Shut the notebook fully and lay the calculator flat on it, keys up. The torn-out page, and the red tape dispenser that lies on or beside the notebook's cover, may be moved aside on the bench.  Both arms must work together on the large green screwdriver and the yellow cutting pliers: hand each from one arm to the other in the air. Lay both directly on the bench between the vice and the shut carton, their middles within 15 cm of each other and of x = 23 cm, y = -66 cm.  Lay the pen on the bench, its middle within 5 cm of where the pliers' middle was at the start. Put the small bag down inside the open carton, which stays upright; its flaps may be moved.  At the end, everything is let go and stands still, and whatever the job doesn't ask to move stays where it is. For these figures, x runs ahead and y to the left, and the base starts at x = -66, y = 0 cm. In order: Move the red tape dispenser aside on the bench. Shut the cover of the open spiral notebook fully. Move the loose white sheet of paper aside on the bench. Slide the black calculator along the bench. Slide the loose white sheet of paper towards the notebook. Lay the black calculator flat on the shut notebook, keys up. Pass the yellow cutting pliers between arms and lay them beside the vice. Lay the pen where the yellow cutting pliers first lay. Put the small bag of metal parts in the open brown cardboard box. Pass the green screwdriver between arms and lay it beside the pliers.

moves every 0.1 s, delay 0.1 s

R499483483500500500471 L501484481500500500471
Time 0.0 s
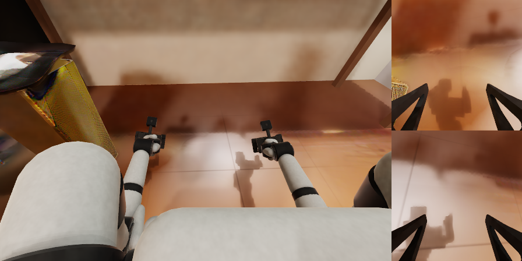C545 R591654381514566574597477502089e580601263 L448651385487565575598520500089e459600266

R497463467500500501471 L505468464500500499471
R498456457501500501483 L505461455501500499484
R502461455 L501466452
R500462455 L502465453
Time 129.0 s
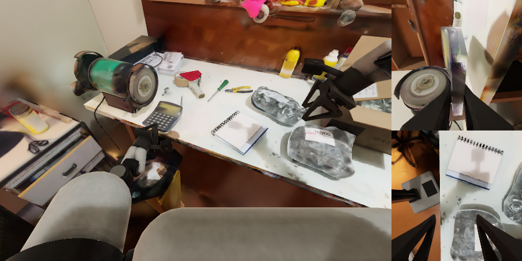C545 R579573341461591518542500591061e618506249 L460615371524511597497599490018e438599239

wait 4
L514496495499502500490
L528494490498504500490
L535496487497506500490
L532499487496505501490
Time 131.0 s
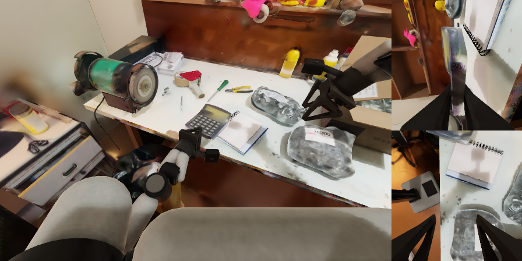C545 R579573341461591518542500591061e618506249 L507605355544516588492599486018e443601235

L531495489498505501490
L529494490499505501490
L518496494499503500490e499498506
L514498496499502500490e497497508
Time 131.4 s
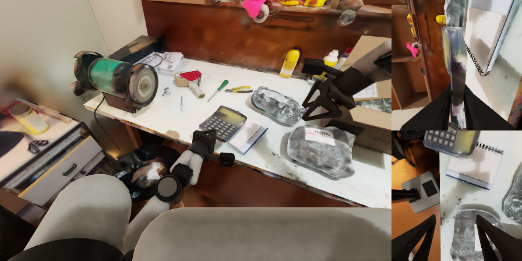C545 R579573341461591518542500591061e618506249 L519603350550517585491599486018e445602236

L515499495499503501490
L516502493498503502490
L512503495498502502490
L511502496
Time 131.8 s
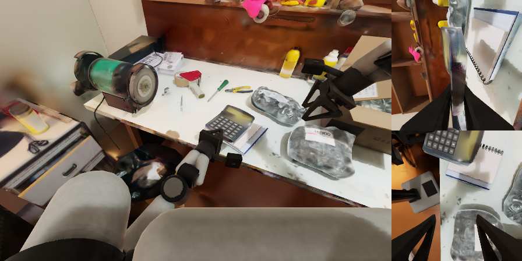C545 R579573341461591518542500591061e618506249 L524601348552517584490599486018e445602238

L508502497498501500490e497497507
L508502497498502500490e495496508
L507502497
L508504496
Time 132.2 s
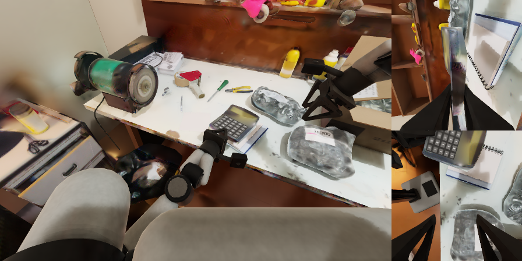C545 R579573341461591518542500591061e618506249 L527600348553516583491599487018e445602240

L508505496
L504504498e496496505
L502503499e495496505
L501504499
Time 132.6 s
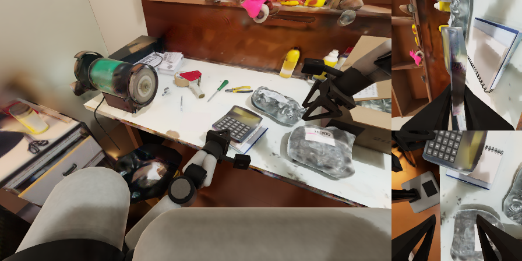C545 R579573341461591518542500591061e618506249 L529600347554516583491599486018e445601241

L500506499
L500505499
L500504499
L500502499
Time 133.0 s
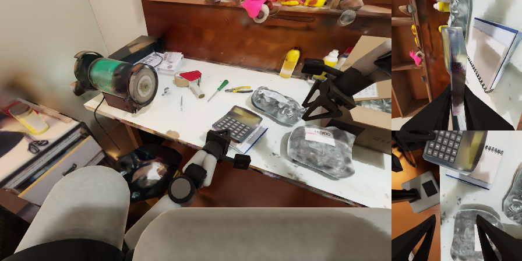C545 R579573341461591518542500591061e618506249 L529600347554517583490599486018e445601241

hold
hold
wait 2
L503510505
L505521510
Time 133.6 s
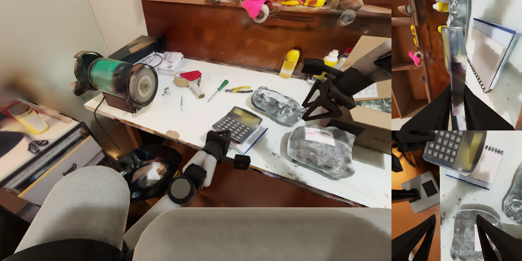C545 R579573341461591518542500591061e618506249 L529602347554518582490598485018e445601242

L506525512
L506518513e507502513
L504509511503500499490e503500512
L502506506
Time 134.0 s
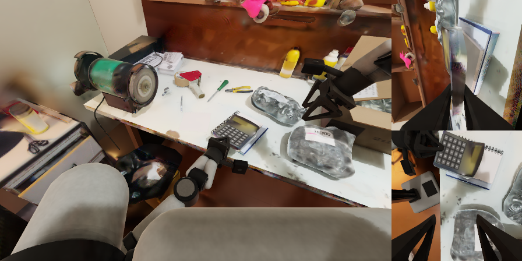C545 R579573341461591518542500591061e618506249 L531614351554520582488598483018e447602244

L503506501
L502509500
L502510500500500500524
L501512499499500500524
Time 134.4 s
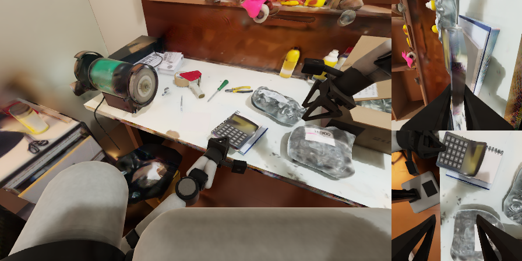C545 R579573341461591518542500591061e618506249 L531615352554517583490599486019e448603246

L501512499499500500520
L501507500
L501502500
hold
